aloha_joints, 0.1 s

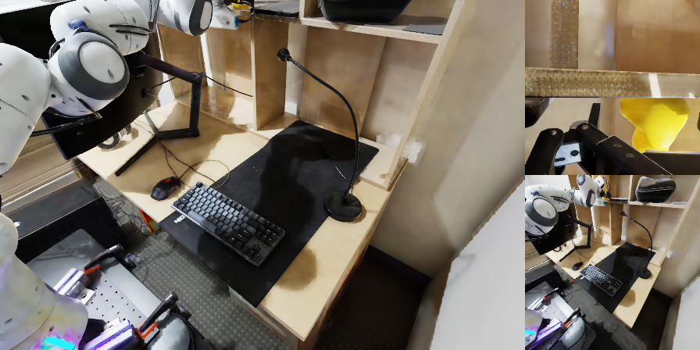R joints 25 64 -31 -34 38 165 -12, 961 232 504, 93 18 -32, -19 98 1, 89. Camera 104 -475 643, 61 44 -65, 58 -81 -1
[0.445, 1.119, -0.545, -0.589, 0.664, 2.879, -0.201, 1.00]

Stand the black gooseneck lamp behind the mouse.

[0.486, 1.036, -0.513, -0.725, 0.700, 2.936, -0.286, 1.00]
